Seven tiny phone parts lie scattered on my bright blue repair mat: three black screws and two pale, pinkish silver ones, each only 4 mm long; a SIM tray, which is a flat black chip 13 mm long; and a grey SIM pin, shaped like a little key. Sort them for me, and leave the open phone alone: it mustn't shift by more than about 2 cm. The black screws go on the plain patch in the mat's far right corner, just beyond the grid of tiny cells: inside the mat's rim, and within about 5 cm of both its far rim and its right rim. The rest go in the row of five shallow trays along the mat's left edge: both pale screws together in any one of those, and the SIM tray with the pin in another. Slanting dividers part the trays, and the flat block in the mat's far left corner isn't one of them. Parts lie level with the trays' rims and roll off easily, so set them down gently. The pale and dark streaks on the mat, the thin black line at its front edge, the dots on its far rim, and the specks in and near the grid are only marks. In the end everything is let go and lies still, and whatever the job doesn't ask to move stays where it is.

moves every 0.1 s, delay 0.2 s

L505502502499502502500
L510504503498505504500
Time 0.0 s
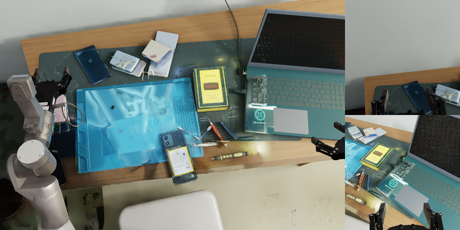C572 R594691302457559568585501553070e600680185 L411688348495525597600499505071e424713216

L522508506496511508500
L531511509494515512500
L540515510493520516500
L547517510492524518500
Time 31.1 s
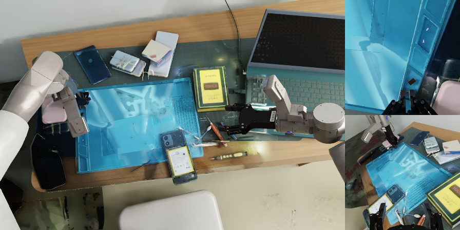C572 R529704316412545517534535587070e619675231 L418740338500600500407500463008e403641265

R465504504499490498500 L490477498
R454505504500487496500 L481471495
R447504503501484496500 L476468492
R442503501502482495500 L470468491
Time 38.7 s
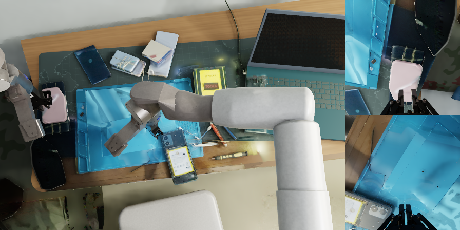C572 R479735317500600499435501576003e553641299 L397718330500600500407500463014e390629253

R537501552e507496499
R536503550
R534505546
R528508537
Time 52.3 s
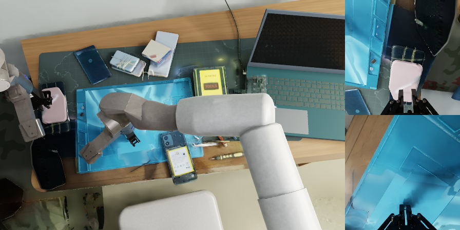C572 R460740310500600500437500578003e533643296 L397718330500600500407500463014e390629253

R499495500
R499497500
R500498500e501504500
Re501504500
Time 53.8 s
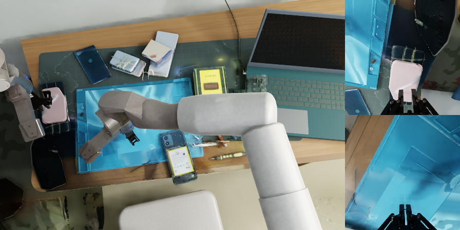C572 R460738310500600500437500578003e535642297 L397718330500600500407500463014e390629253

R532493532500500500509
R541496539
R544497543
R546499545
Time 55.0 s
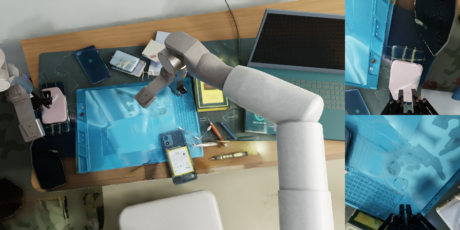C572 R497737349500600500437500577003e554642299 L397718330500600500407500463014e390629253

R502508501e494498500
R500506500e493495500
R502503502
R501501502
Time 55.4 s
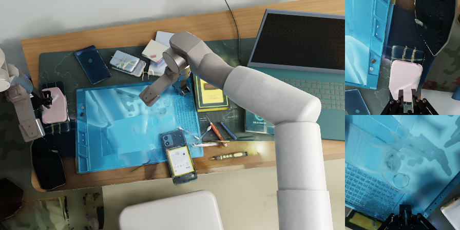C572 R499741350500600499437501578003e553643299 L397718330500600500407500463014e390629253

hold
hold
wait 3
R500493501500500499514
R500487501500500499511
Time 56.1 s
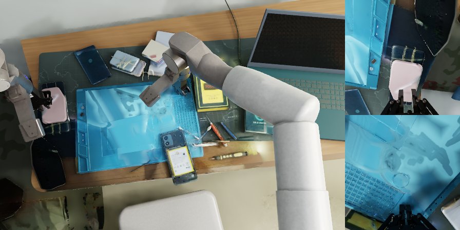C572 R500742351500600500437500578003e553642299 L397718330500600500407500463014e390629253

R501479500501500500506
R503474498
R505470497
R505468496
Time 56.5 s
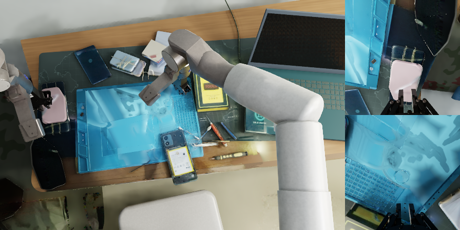C572 R500737351501600500437501577014e554639299 L397718330500600500407500463014e390629253

R506472496
R506477496e508479496
R505488496e504484497
R505496499
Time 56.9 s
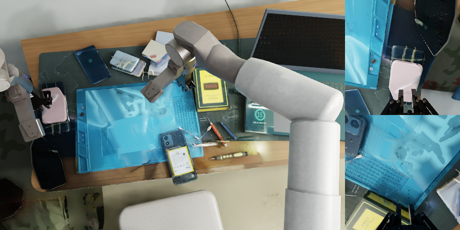C572 R503725348500600499437500578014e559631298 L397718330500600500407500463014e390629253

R503500499
hold
hold
hold
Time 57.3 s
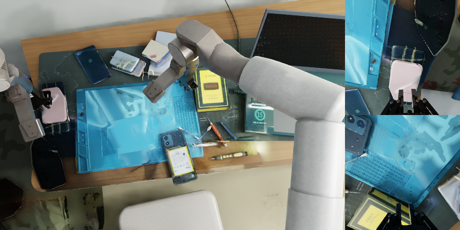C572 R504724348501600500437500578014e560628297 L397718330500600500407500463014e390629253

hold
hold
hold
hold
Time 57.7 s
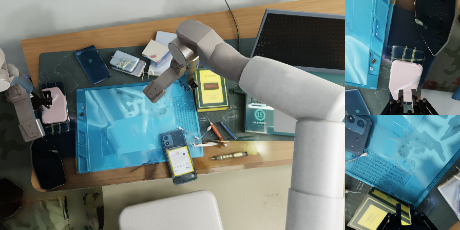C572 R504724348501600500437500578014e560628297 L397718330500600500407500463014e390629253

hold
hold
hold
hold
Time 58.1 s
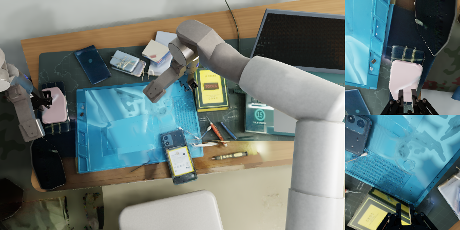C572 R504724348501600500437500578014e560628297 L397718330500600500407500463014e390629253

hold
hold
hold
hold
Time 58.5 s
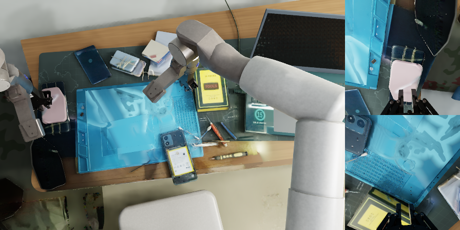C572 R504724348501600500437500578014e560628297 L397718330500600500407500463014e390629253

done
